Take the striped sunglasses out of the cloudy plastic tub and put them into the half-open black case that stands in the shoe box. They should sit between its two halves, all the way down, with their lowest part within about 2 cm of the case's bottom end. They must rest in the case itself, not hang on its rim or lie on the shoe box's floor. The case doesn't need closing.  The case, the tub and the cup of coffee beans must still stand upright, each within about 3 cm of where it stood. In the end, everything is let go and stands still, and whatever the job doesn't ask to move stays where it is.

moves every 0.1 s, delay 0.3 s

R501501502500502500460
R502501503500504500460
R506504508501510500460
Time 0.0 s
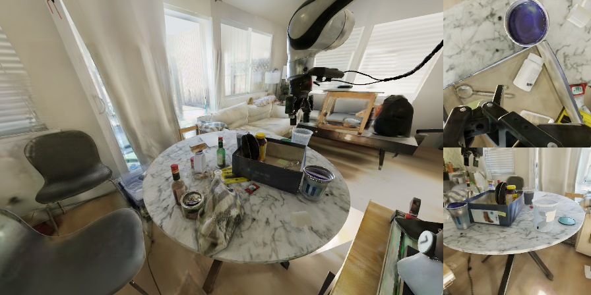C527 R575546381509596475417494445088e617445293

R509505512501516500460
R512507517502522500460
R513509520502525500463
R513510522502528500472
R513510523502529501481
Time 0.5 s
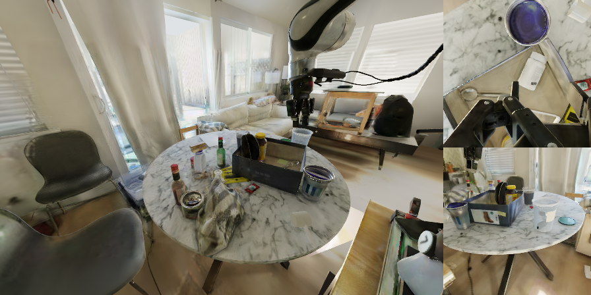C527 R577547383508597475412495452053e617446294

R512510523503529501490
R512509524503529500500
R512509523502529500500
R512509523502529500500
R513510523502529500500
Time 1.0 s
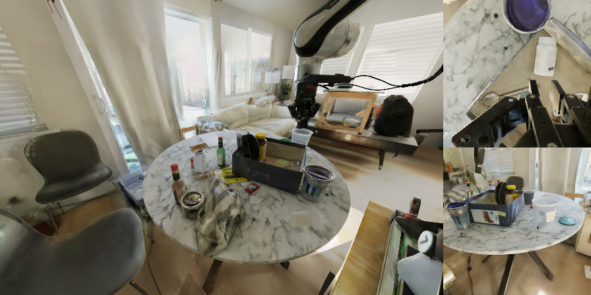C527 R583551390501597477401497483020e617446297

R513509524502530500500
R513509524502530501500
R513509524502530501500
R514509524502529500500
R514509524502529500500
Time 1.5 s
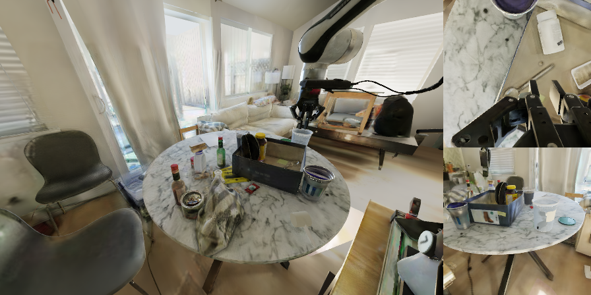C527 R588554398494598482402498519020e617447300

R514509524502529500500
R513509525503529500500
R514509525503529500500
R514509524502529501500
R514510523502530501500
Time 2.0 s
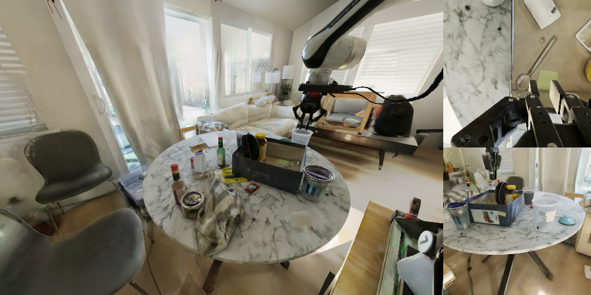C527 R594558407489599489416497555020e617447304

R515510524501530500500
R515510524501530499500
R515510524501529499500
R514509525500529499500
R515509526500529499500
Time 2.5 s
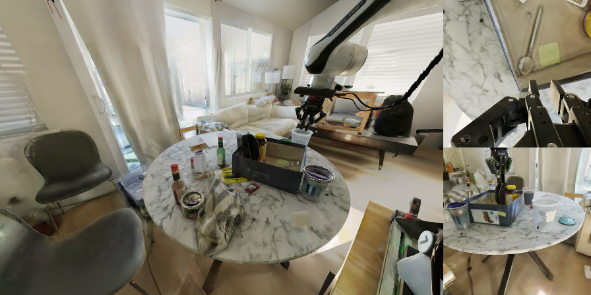C527 R600562415487599497441495581020e616448307

R515509527499529499500
R515509528499529499500
R515509528499529498500
R516510528499530498500
R516510528499530498500
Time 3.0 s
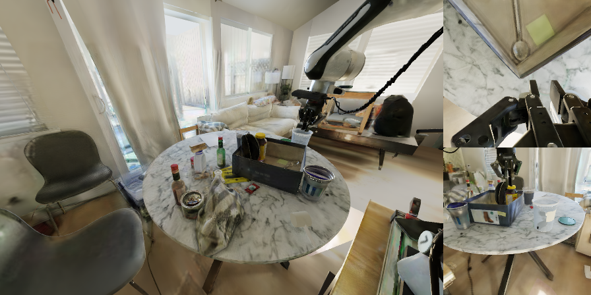C527 R605565421489599501469496595020e615450311

R516510528500529498500
R516510528500529498500
R515510528500529498500
R515510528499529498500
R514510528499529498500
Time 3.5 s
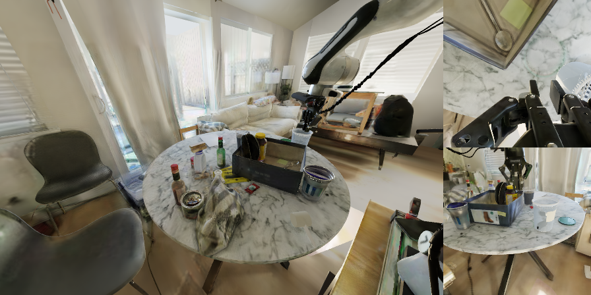C527 R611569429493600504505497600020e613453318

R514510528499529498500
R514510528499529498500
R513510527499529498500
R513509527499529498500
R508506520499521499500
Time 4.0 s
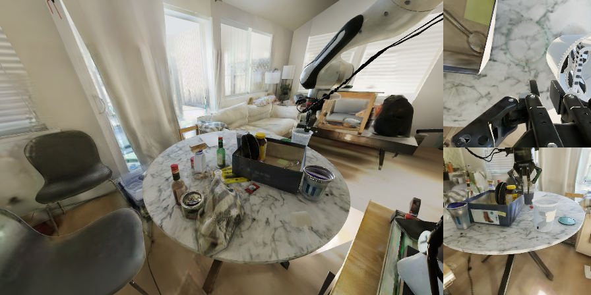C527 R617572438497600505539496592020e611457325

R507506518498519499500
R506505516498518499500
R506504515498518499500
R503503512498513499500
R502502510498511500500
